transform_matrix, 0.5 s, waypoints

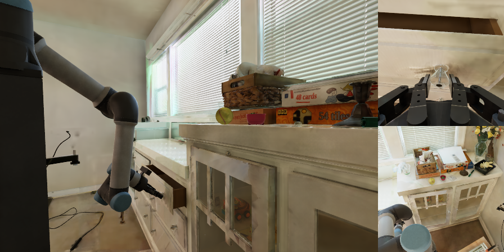R 554 102 -379, 75 -12 -65, -15 -99 1, 30. Camera 23 -746 21, 67 74 -3, 74 -67 -2
matrix: 0.639 -0.148 0.755 0.554 -0.091 -0.989 -0.116 0.102 0.763 0.005 -0.646 -0.379; gripper: 0.030

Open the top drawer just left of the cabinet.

matrix: 0.635 -0.147 0.758 0.455 -0.091 -0.989 -0.116 0.128 0.767 0.005 -0.641 -0.376; gripper: 0.000
